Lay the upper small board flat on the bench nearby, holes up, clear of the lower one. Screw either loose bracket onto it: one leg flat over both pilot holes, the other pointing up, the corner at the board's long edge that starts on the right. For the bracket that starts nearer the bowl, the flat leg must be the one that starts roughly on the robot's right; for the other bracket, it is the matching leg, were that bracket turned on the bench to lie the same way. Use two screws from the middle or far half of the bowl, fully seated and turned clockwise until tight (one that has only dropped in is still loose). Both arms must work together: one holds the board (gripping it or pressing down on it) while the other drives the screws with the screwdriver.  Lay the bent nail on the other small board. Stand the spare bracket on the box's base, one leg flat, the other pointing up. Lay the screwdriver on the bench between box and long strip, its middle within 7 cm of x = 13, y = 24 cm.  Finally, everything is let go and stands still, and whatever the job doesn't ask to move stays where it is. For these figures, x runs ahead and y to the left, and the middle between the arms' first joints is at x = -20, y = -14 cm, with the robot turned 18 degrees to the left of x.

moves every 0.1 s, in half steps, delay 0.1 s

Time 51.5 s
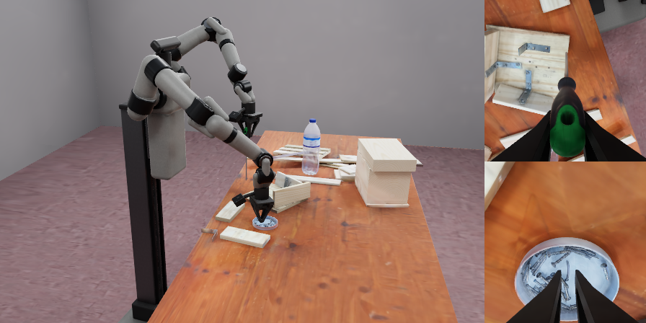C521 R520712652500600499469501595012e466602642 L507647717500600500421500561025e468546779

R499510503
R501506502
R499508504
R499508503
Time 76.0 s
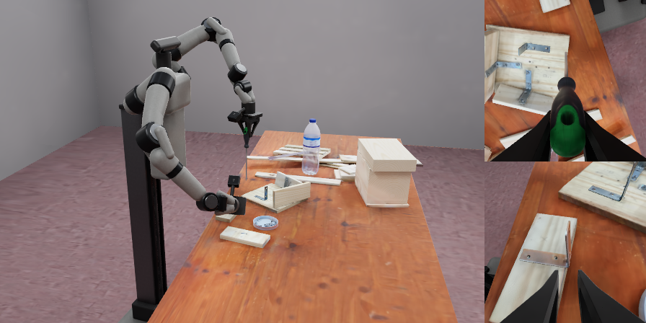C521 R496702667509549587599501489017e431616617 L507647717500600500421500561025e468546779

R510498492479464501500
R511498490478464499500
R512498492478464499500
R514498491480466497500
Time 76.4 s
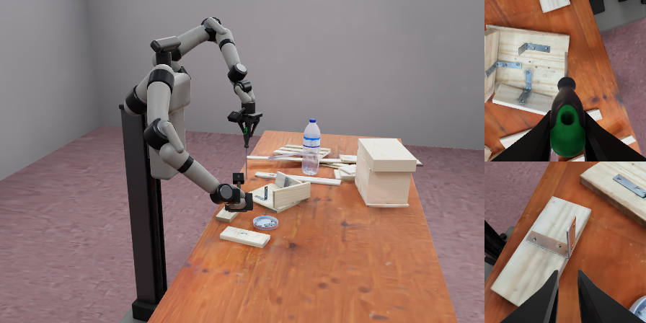C521 R498702665489561578599501513017e437614619 L507647717500600500421500561025e468546779

R516498492480466497500
R514500491479464495500
R514498493480464492500
R514498493480464492500
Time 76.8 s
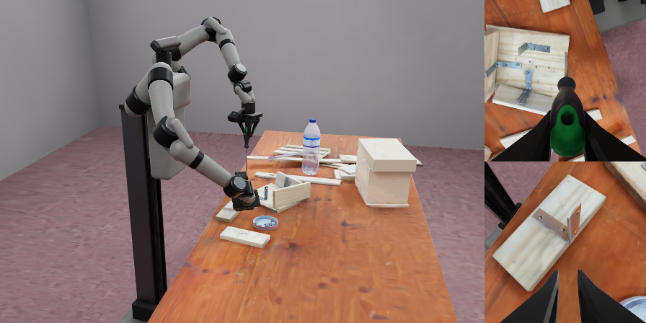C521 R500702663476571566595502532017e443613621 L507647717500600500421500561025e468546779

R516500490480464492500
R519498493482464491500
R519498493481464490500
R518500491481464490500
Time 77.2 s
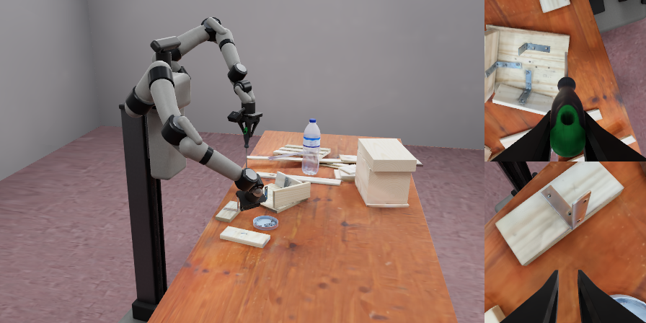C521 R503703661467580549585502553017e449613624 L507647717500600500421500561025e468546779

R518500491483464487500
R520500491483464487500
R520500491485466486500
R522500490485466486500
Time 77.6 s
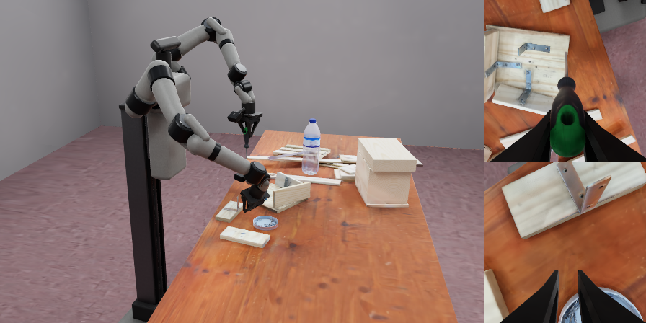C521 R506703659465588531569503572017e454612628 L507647717500600500421500561025e468546779

R521502493486466484500
R523502494487466481500
R523500494490466482496
R525498498490466482500
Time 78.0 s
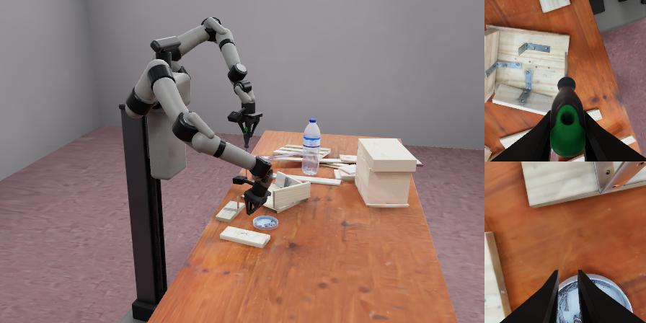C521 R510705655470595512549505587016e457612630 L507647717500600500421500561025e468546779

R523500500491466480500
R521502499493464479500e497510499
R520502495493466481500
R517504494494468483500
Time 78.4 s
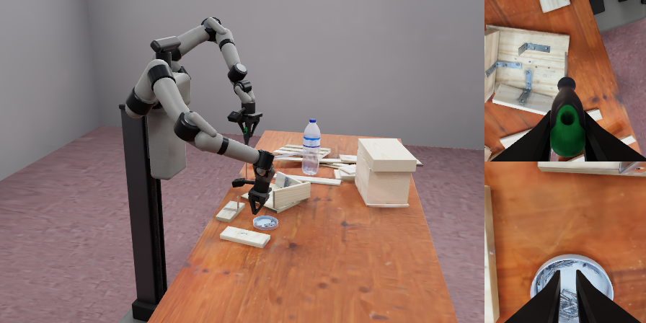C521 R515704655482598501529504596013e458612631 L507647717500600500421500561025e468546779

R511510490494466483500
R511510490496466482500
R512506492498468482500
R509508490498468482500
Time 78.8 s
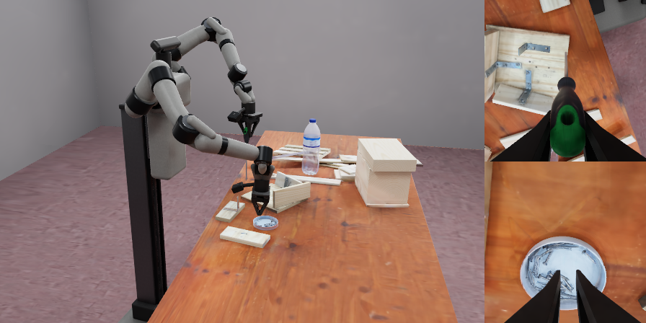C521 R519705655498600495503505600013e455615629 L507647717500600500421500561025e468546779

R509510490500468481500
R509510490500468481500
R507508489500468483500
R507508491502468482500
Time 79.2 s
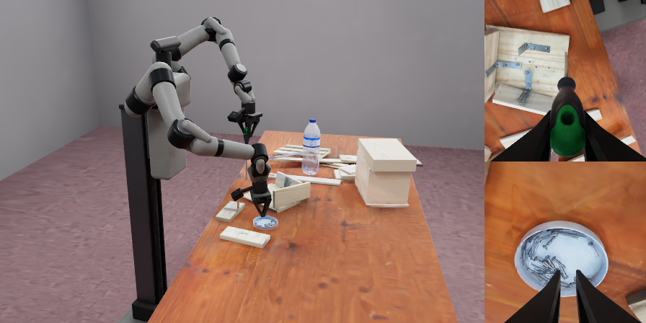C521 R522706654514599498479505598013e451617627 L507647717500600500421500561025e468546779

R507508489502470482500
R502512493504468482500
R502510493505468483500
R503508490505468483500e495466493
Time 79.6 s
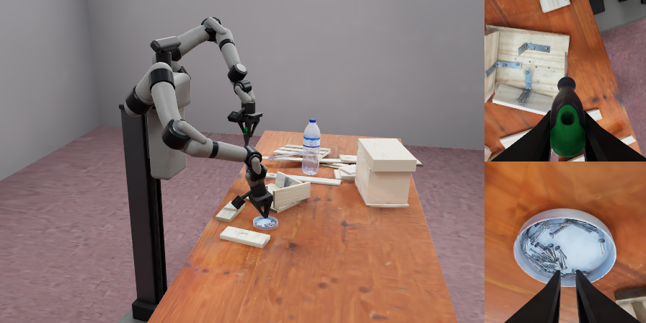C521 R524708654526596507458505591013e448615624 L507647717500600500421500561025e468546779

R506508492507468483500e501462497
R515500482504470482500
R516498479503478484500
R509502488501484491500
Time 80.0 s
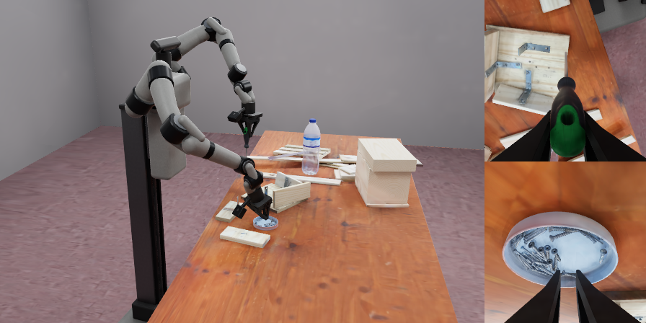C521 R525709654534592518442505581013e448612624 L507647717500600500421500561025e468546779

R502504493499492496500
R507498502
R510494503
R507498502
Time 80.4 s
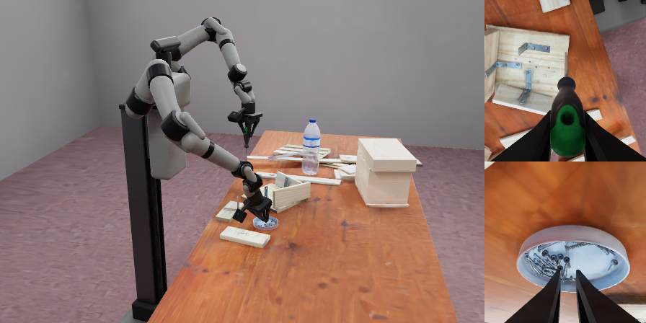C521 R525710652535591520439506579013e449609624 L507647717500600500421500561025e468546779

R505498502
R503498503
hold
hold
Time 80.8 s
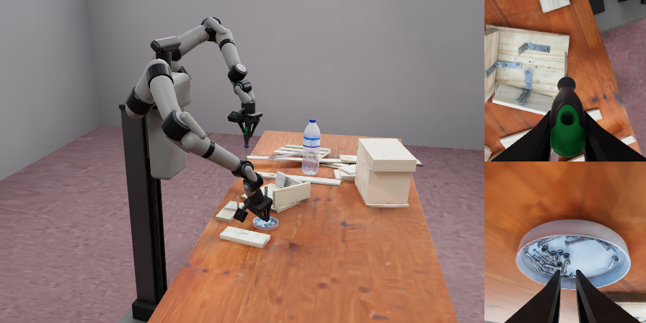C521 R525710652536591520438507578013e449609625 L507647717500600500421500561025e468546779

hold
R502500506
R503500509
R503500508
Re512482509
Re511482507
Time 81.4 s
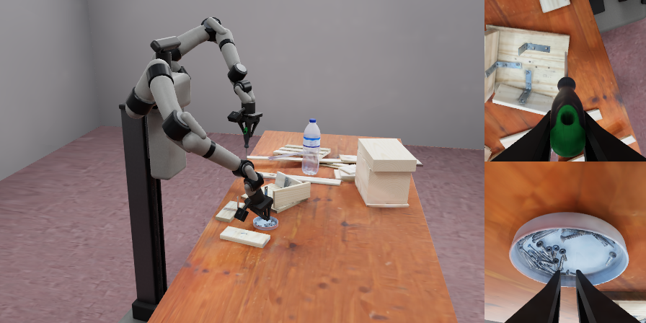C521 R525710655535591521437506578013e450609625 L507647717500600500421500561025e468546779

R509498495
R513500495
R509504497
R502508499e519484517
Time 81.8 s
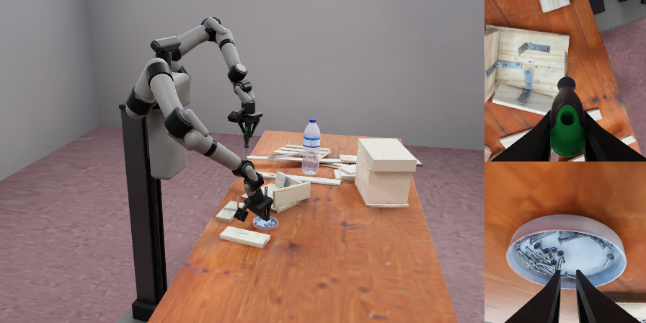C521 R526710654535591520438507578013e451607626 L507647717500600500421500561025e468546779

R499508498e521478518
R502504499
R512494498
R506498498
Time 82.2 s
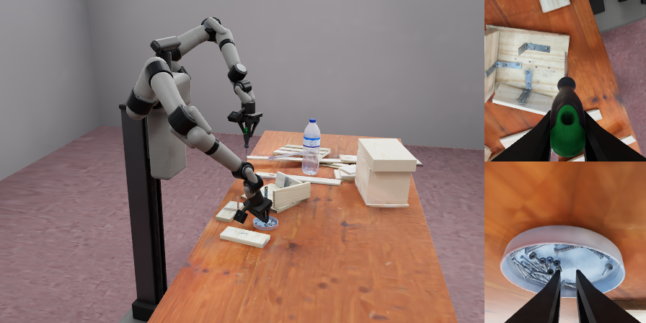C521 R525712655535592520437507577013e454606628 L507647717500600500421500561025e468546779

R503500497
hold
hold
hold
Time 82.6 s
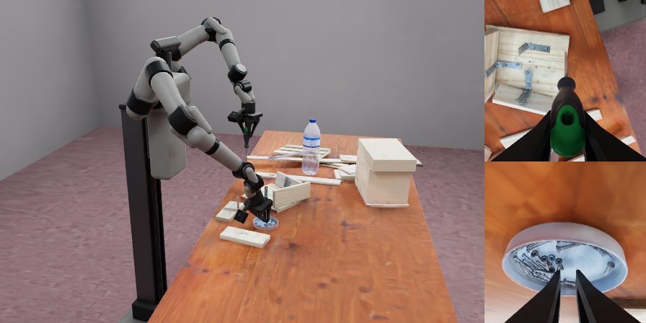C521 R525712654535591520437507578013e454606628 L507647717500600500421500561025e468546779

hold
hold
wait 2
R494494496
R490488491
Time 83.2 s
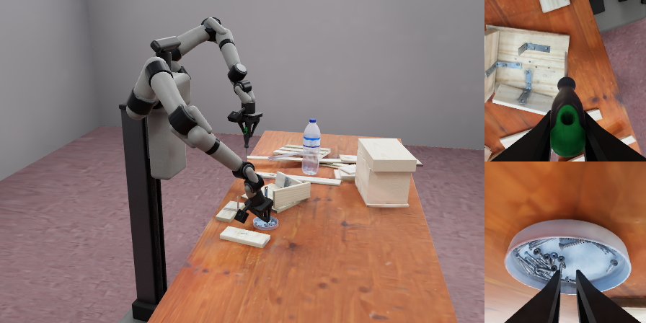C521 R526712654536591520438507578013e454605628 L507647717500600500421500561025e468546779

R493490492
R490500491e503486501
R494506494e510488509
R502506495
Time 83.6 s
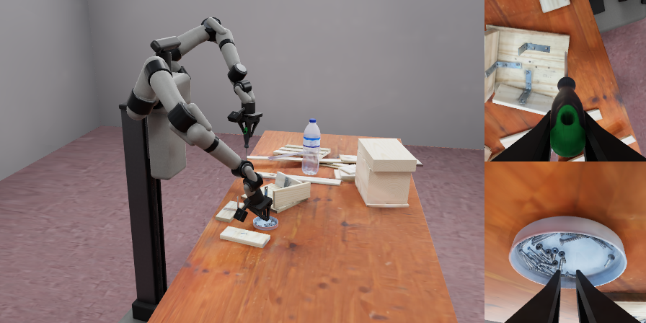C521 R525711653535591520438507578013e454603628 L507647717500600500421500561025e468546779

R507504502
R502506506
R496508501e514492514
R496508501e517488517
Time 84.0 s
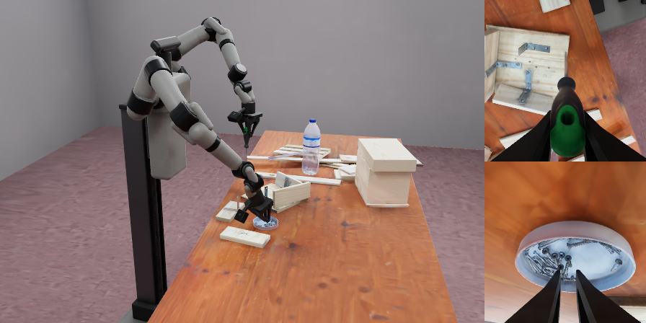C521 R526711653536591520438507578013e455603630 L507647717500600500421500561025e468546779

R497504503
R506496504
hold
hold
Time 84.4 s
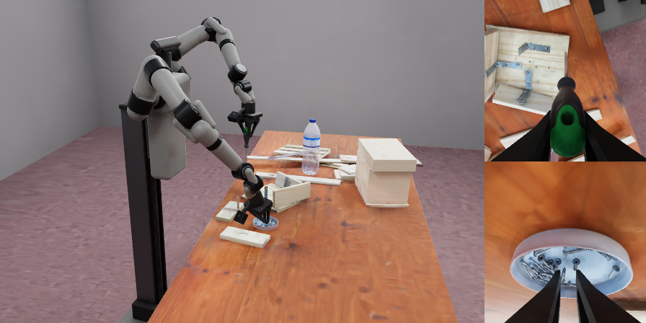C521 R525712653535591520438507578013e457601632 L507647717500600500421500561025e468546779

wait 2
R487496500496508512500
R479494501490516520500
R491490503491510512500
R494490508493508511500
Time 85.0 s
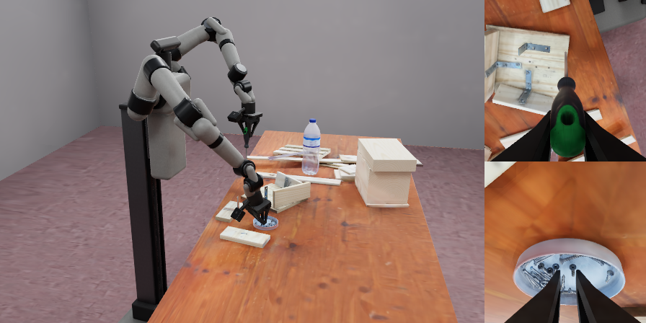C521 R523712652529595514443505582013e458600632 L507647717500600500421500561025e468546779

R487492500490512514500
R492490503490510514500
R498492505494506508500
R501496504
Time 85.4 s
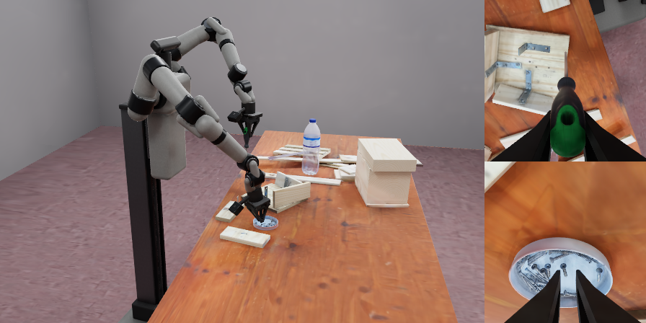C521 R520711653520598507448504585013e459598634 L507647717500600500421500561025e468546779

hold
R500502494
R502504493
R502506495
